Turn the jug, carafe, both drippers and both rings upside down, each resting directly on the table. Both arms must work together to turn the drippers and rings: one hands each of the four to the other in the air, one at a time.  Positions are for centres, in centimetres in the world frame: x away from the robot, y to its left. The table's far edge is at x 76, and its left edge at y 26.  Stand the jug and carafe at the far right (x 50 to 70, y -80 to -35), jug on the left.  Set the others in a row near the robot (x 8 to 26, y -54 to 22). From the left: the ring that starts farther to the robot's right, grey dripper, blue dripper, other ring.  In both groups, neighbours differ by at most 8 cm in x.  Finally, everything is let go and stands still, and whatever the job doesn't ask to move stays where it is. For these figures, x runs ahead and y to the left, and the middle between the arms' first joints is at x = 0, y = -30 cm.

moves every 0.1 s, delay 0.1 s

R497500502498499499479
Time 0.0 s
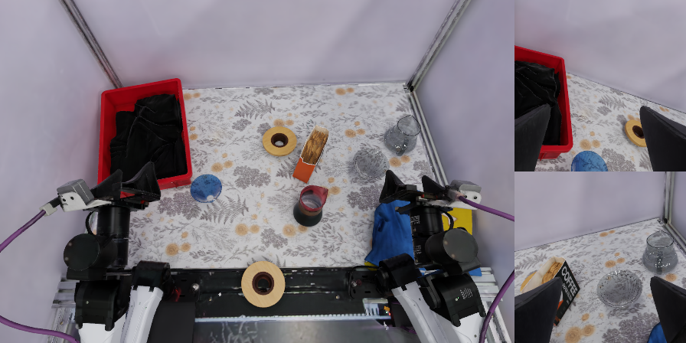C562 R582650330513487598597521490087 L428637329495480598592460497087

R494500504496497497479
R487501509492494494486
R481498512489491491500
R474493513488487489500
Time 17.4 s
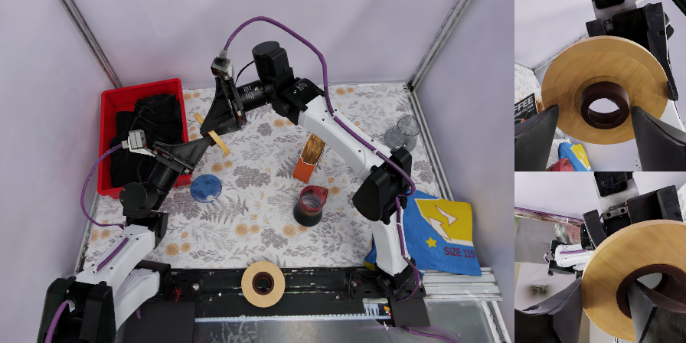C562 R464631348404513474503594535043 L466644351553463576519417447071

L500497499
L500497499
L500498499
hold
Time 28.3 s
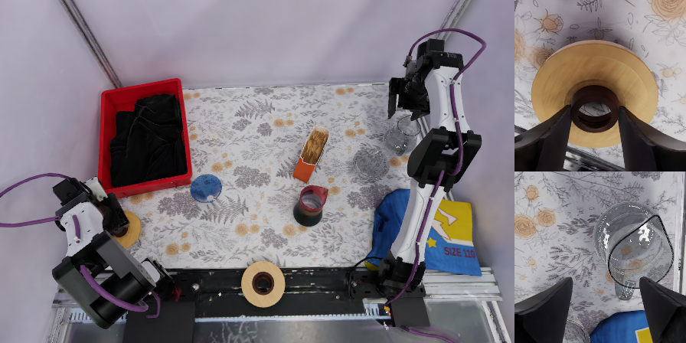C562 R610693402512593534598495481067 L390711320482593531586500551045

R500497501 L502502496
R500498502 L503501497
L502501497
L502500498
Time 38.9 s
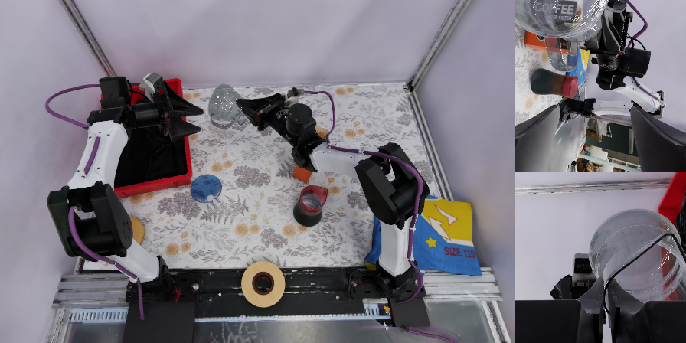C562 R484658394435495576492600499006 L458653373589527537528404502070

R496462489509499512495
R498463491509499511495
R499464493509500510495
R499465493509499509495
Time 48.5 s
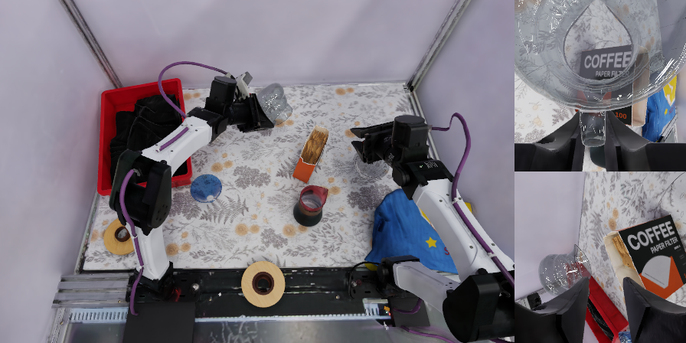C562 R565671369496558581519581444036 L505681389571553547569433472015

R529535469482504490500 L507523521509495515490
R528536468482504490500 L507526519509496516490
R528539467480504490500 L505527520509496517490
R533542463479505489500 L507528524511495519490
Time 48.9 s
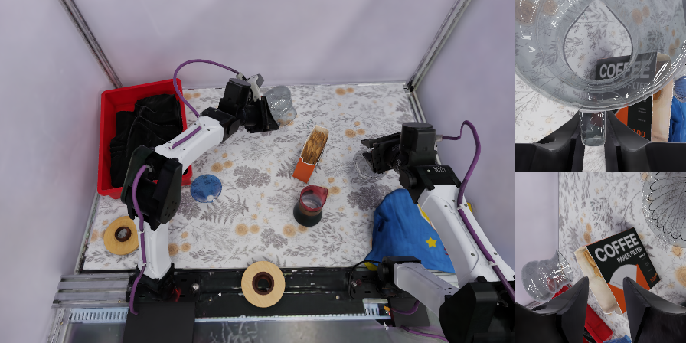C562 R574677363505566575521573434036 L509687392564558551576444467015

R537544463477505489500 L508531525511496521490
R538545464477505488500 L508534523511496522490
R533541467479504489500 L505530521511496521490
R526538471480502491500 L503531521512495523490
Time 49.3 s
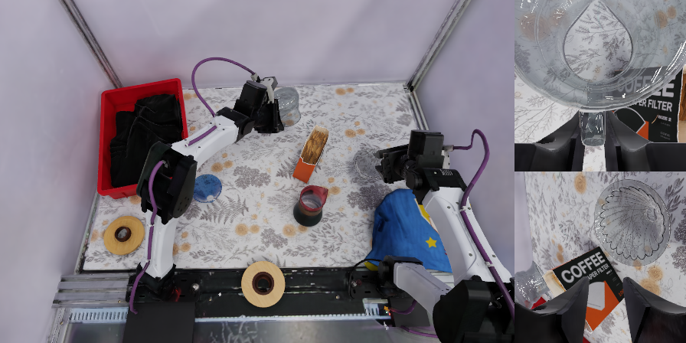C562 R584685357516574565521562424036 L514694396556562555583460461015

R520534475482501493500 L502530520512495523490
R515529479484500494500 L501525520511495521490
R510524481486500496500 L499524517510495519490
R506520482488499497500 L496522515509495517490
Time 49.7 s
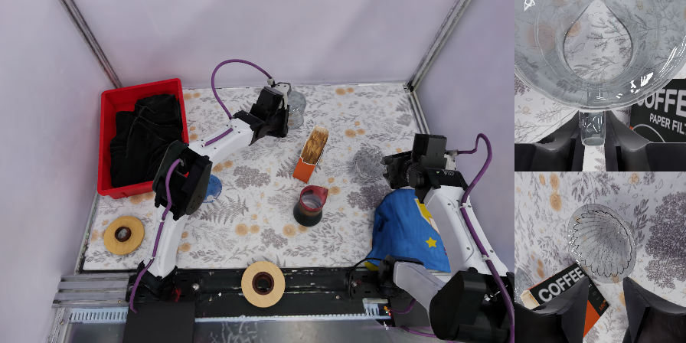C562 R590690354522578559522555419036 L518701399545566560588478457015

R504518483489499498500 L494520514508495515490
R504517483489500498500 L494518514507495513490
R503517483490500498500 L495516513507495511490
R503517484490500499500 L495511511506495509490
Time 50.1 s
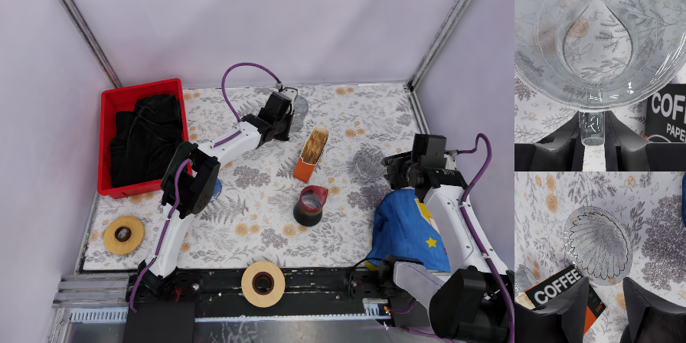C562 R590691354522578558523553419036 L518705400539567563589489456015

R503515485491500499500 L495511510505495508490
R502511489493500499500 L496510510505495507490
R501506493496500500500 L497513511505495506490
R500502497 L496512510504495506490
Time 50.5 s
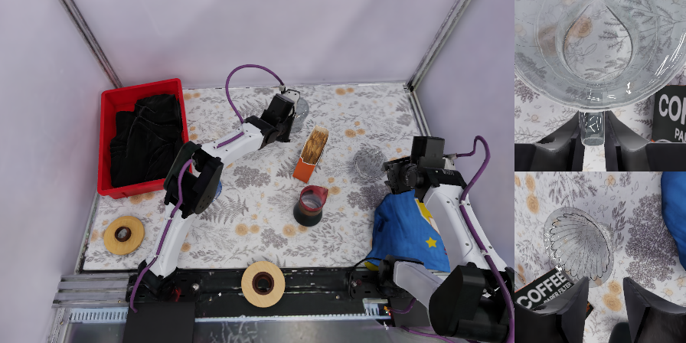C562 R591695350523582552524547415036 L518707400536568564589495455015

L496510510504495505490
L496506511505495504490
R499499502 L497503511505495503490
R499498502 L497502510505495503490
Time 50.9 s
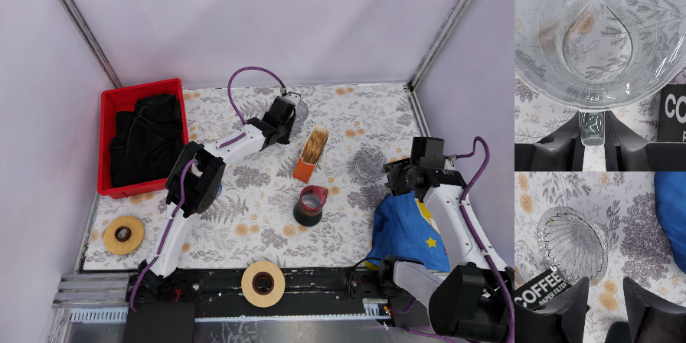C562 R591695350523583550524545414036 L518709400534569564589497455015

R499498502 L498502510504495502490
R499498502 L498502509504495502490
R499499502 L498502507503496501490
R499498501 L497501505502497501490
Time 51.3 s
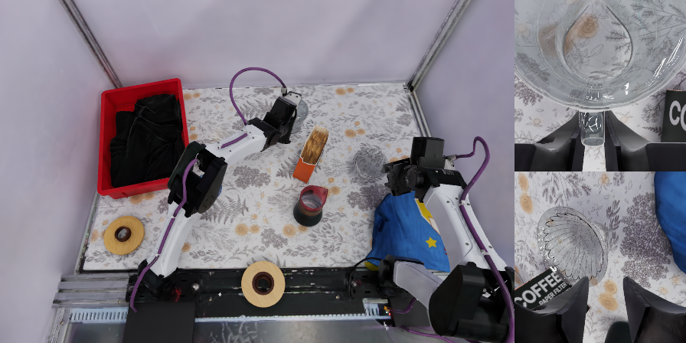C562 R591695350523583550524545414036 L518710402531568567591500458015

R499498502 L498499503
R499498502
R499498501
R499499501
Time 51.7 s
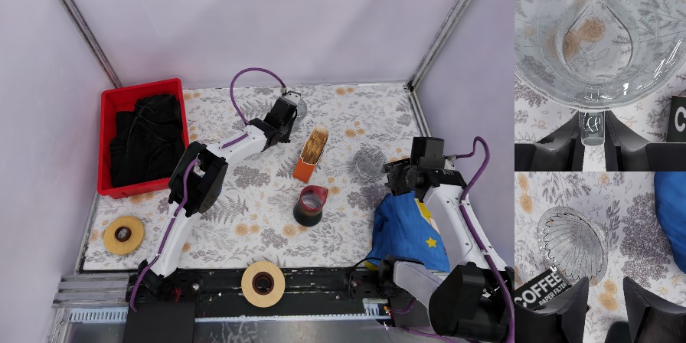C562 R591695350523583550524545414036 L517710403529567569591502459015

R500499501
R500499501
R498508506 L501507499
R498517511 L501512499500500499490
R498518510 L501512499
R498520511 L500514498
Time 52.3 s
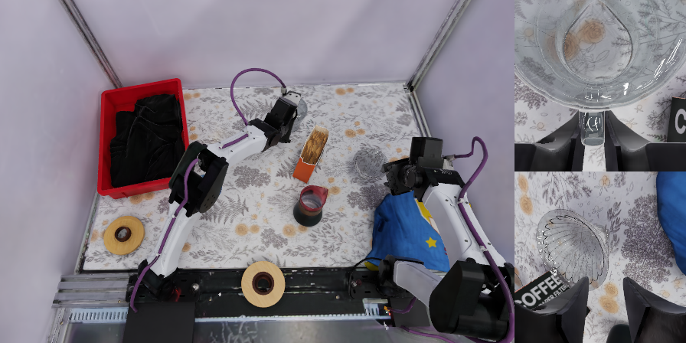C562 R591698351523584550523545414036 L518710404530566569591501459015

R497515512 L499516496
R497514513503500499500 L497518495499500501490
R497514511 L496521494
R498511510 L495521493
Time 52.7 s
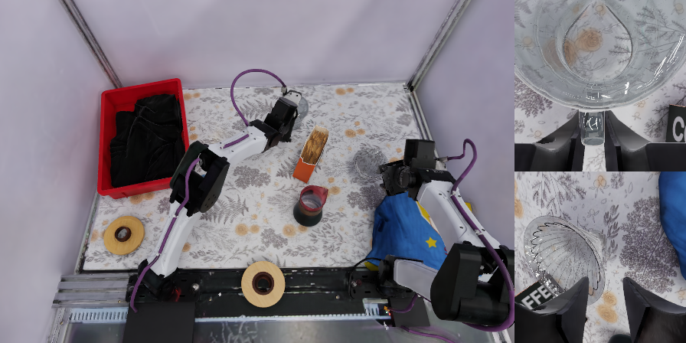C562 R591703353523584549523544413036 L519710405531564571591501459015

R499509509 L496520493
R500507508 L496518493
R500508506 L496518493498500501490
R500509506 L495519492
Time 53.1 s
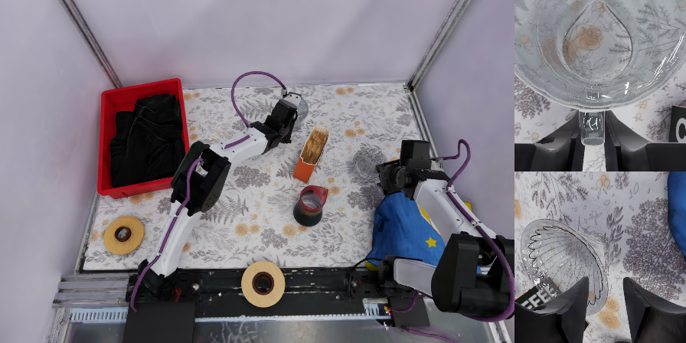C562 R590706355522584550523545414036 L519712405531564571591501459015

R500509505 L494519492
R500506504 L495517493
R501503502 L496514493
R500502501 L496513494
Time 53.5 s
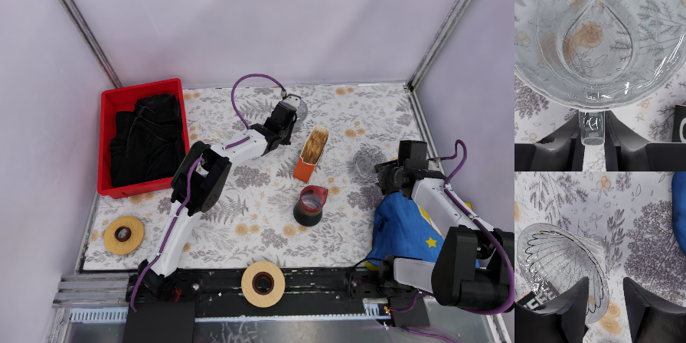C562 R590708356522584550523546414036 L519714405531563571591501459015

R500502501 L495513493
R500502500 L495514493498500502490
L495513493498500502490
L497507495
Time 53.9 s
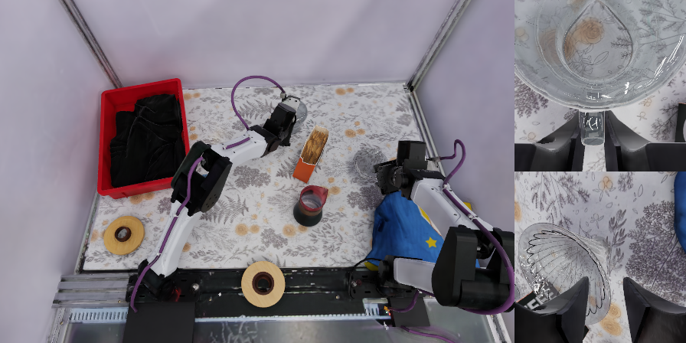C562 R590708356523583551523546414036 L518715404531564571591501459015

hold
L500501498
L499501498
hold
